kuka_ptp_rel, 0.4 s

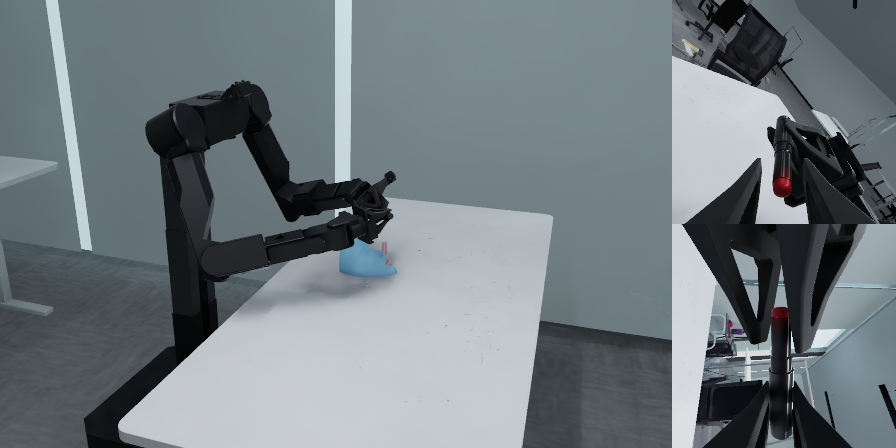R joints -28 15 33 -84 62 0 -21, 535 -9 216, 61 77 17, -14 -11 98, 15. L joints 20 -14 -21 94 73 -5 -34, 503 30 215, 61 -79 -1, -54 -43 73, 31. Camera 977 -1675 814, -31 88 -34, 94 34 0

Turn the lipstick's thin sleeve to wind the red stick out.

R: PTP_REL {A1 0.00, A2 -0.03, A3 -0.01, A4 -0.13, A5 0.11, A6 0.27, A7 0.33}
R: GRIP(0.0)
L: PTP_REL {A1 1.30, A2 -2.43, A3 -2.20, A4 -1.86, A5 -13.44, A6 -10.73, A7 5.38}
L: GRIP(32.5)
